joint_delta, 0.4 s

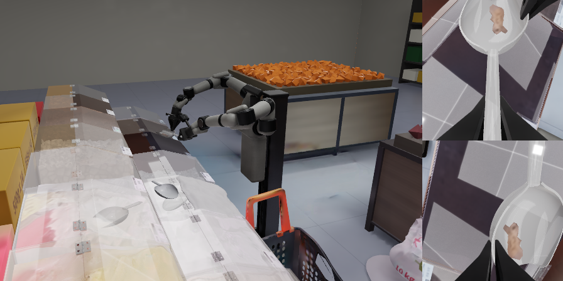R joints -107 74 -93 -106 13 -1 -61, 451 -242 76, 28 13 -95, 89 35 31, 4. L joints -89 38 -83 -118 85 19 9, 440 -120 58, 41 -71 -57, -89 -44 -9, 12. Torso joints 499. Base. Camera 967 1828 778, -32 -88 -34, -94 35 0

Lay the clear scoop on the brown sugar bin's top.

R500501500500500500500521 L498496503502500502497488 B500500500
